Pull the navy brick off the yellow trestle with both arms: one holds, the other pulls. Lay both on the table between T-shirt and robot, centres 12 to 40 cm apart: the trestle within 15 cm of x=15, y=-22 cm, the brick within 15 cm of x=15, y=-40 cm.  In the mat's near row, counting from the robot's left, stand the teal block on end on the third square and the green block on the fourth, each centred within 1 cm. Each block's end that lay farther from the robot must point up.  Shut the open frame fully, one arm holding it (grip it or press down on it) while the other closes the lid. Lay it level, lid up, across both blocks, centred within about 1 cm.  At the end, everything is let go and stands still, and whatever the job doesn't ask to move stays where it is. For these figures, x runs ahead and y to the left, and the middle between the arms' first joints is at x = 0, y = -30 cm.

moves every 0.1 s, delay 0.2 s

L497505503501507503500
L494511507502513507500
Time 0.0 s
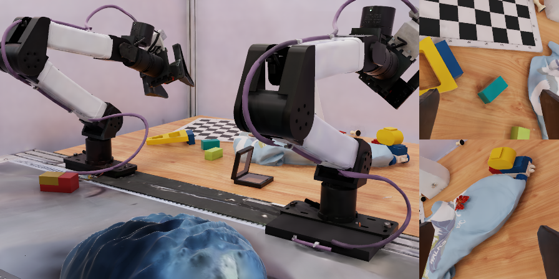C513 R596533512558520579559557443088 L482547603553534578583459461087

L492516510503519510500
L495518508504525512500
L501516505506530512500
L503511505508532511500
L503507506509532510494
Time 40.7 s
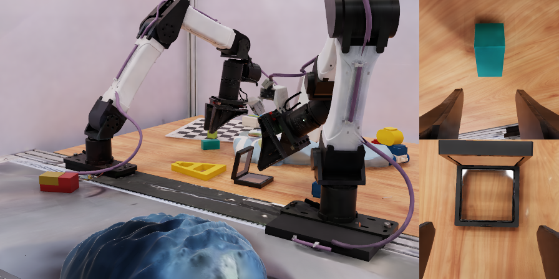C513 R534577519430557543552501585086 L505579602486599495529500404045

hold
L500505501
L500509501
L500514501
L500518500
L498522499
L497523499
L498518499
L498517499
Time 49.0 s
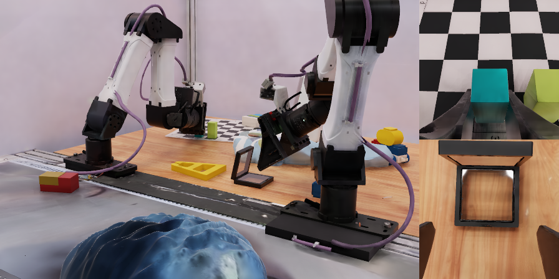C513 R534577519430557543552501585086 L496584640530515594595501469025

L500498501
L500498501
L500498501500500499514
L500498501500500499512
L500498501500500499511
L501497502
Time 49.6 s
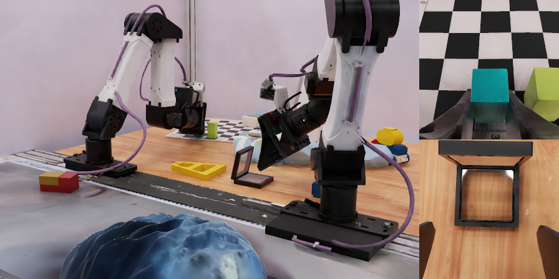C513 R534577519430557543552501585086 L496584640530516594595501469035

L501496502
L501496502
R495505503 L499490495
R490510506500501500500 L497484488
R490515507 L495477481
R493518506500503500500 L496467478
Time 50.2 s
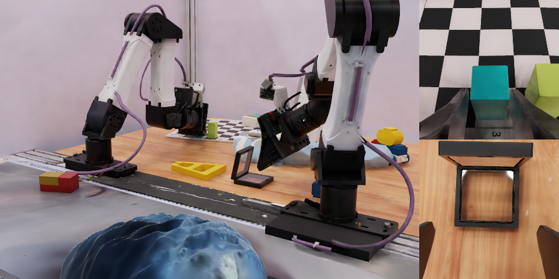C513 R534577520429556542552501585086 L495585639530517594595502469036

R498519502499504499500 L498457480499502496500
R500517500499503499500 L497455482494502496500
R500514499 L496455484490503496500
R501514498 L499468474486505497500
R501515496 L501488464482507500500
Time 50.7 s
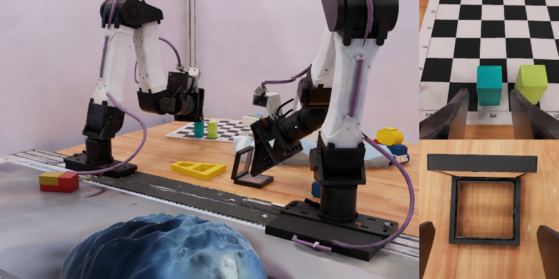C513 R531582523430556543553501585086 L493566632532514594595495469036

R501516496 L504498457479508501500
R501515496 L508505452479508501492
R501515495 L509506450481507500492
R501514495 L510507450483506499494
R501512495 L506507464487504500500
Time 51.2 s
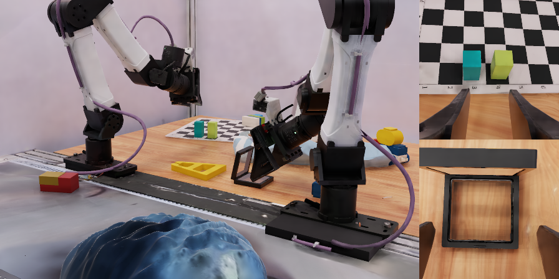C513 R531585523430557543553501585086 L493559619539527588592487463031

R501510495 L503504466488502499495
R501508495 L502501466489501498495
R501507494 L506497458488502497500
R501508493 L505494468491501497500
R501508492 L503494469491499497495
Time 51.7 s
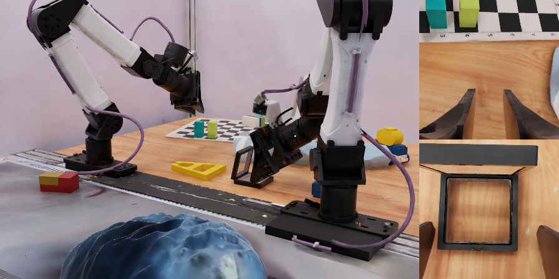C513 R531586523430556544553500585086 L496562602547541578588479458024

R501507493 L502496468490499497495
R500504497 L505495459489501497500
L503492471492499496500
L502492471492498496495
L501494469491498497495
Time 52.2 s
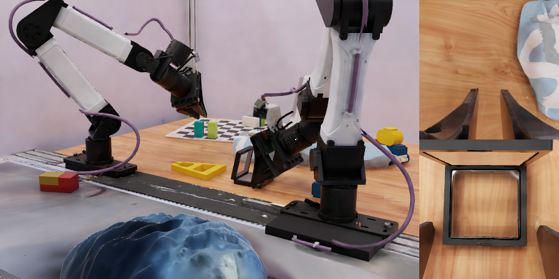C513 R531588522430557543554501584086 L499562586553549570585471456019

L504493460490500497500
L504491471493499496500
L502491472492498496500
L501493471492497496500
L504491461490499496500
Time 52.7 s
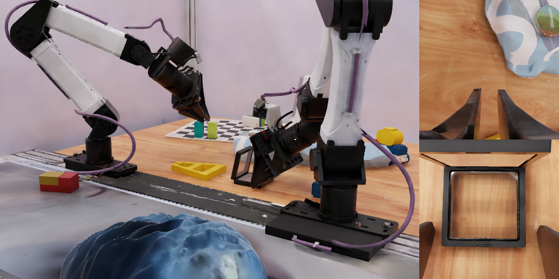C513 R531588522430557544554501584086 L501563571557555561582463457014

L504490471493499496500
L503493473492498497493
L502494472492497497493
L504494463491499497500
L504492471493499497500
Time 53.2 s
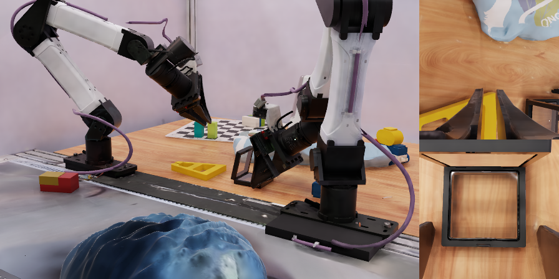C513 R531588522430557544554501584086 L502562558561560552579455458008

L506497474492498496500
L508501474491498496500
L512504465490500495500
L511500472492500495500
L516506477491500494495
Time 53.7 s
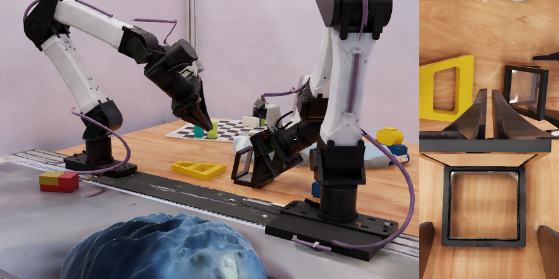C513 R531588522430557544554501584086 L504563544564564542577449461005

L520510483490500493495
L521517482489501494500
L518522483490503496500
L514515486492502496500
L513510489493502495500
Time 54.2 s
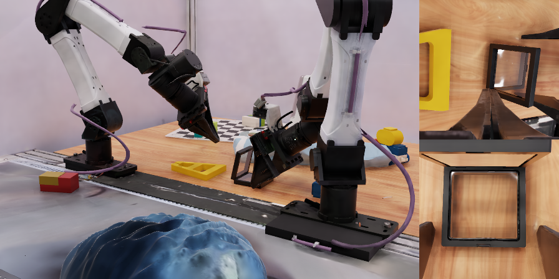C513 R531588522430557544554501584086 L508569536567566534574443465000

L512509492494502496500
L510510494495502497500
L509510496496501498500
L508509496497501498500
L507509497497501498500
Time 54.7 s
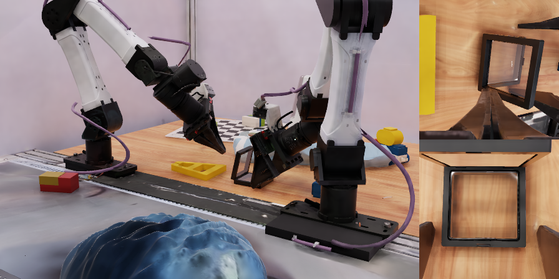C513 R531588522430557544554501584086 L512574532570566528571437468000

L506509498497501499500
L505508499
L504505499
L502504499
L501503501
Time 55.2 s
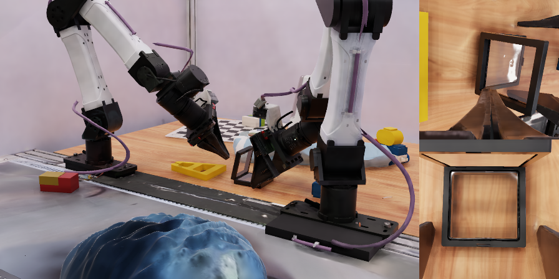C513 R531588522430557544554501584086 L514577531571566525570435470000

L500504501
L499504502
L499504502
L499504502
L499502501
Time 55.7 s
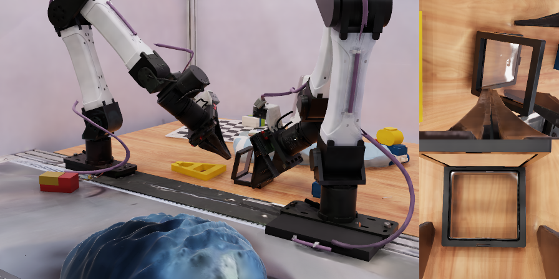C513 R531588522430557544554501584086 L514577530572565524569434470000

hold
hold
hold
hold
R500500499500500500460
R500500499500500500460
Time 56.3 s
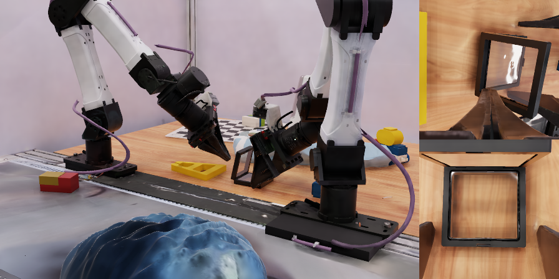C513 R531588522430557544554501584086 L514578530571566524570435470000

R500500499500500500460
R500500499500500500460
R500500500500500500460
R500500500500500500460
L506501496
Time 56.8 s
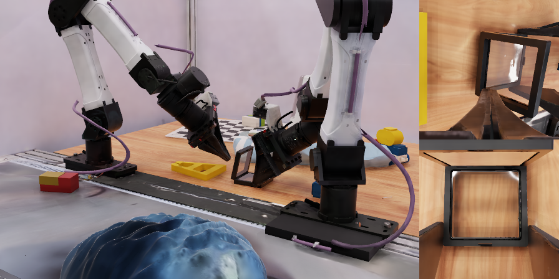C513 R531588522430557544554501584069 L514578531571566524570435470000

L513502493
L520502489
L527497486
L527488487498500495500
L527486487498500493500
L524489488498500494500
